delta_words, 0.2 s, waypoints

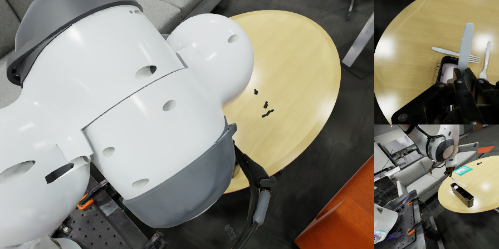R -6 715 572, -25 93 27, 50 -11 86, 10. Camera 964, -1 83 56, 100 1 0

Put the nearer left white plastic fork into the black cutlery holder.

R right 25 up 4 near 22 tipaway 4 cw 5 tipleft 8 close 10
